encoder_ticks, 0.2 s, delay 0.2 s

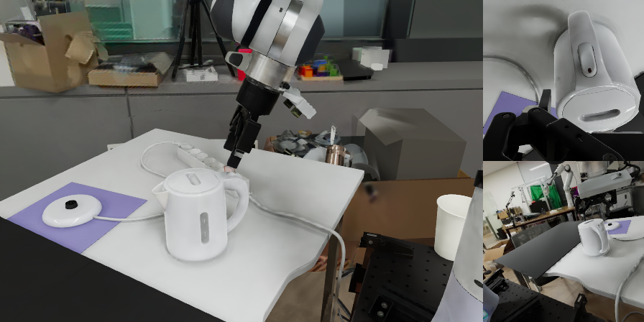R joints -11 6 -20 -140 48 147 -103, 461 -219 194, 33 23 -91, -53 85 2, 88. Camera 116 439 529, 39 -82 -42, -90 -43 0
1924,2114,1822,450,2596,3717,871,88

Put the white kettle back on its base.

1846,2225,1822,521,2728,3565,526,88
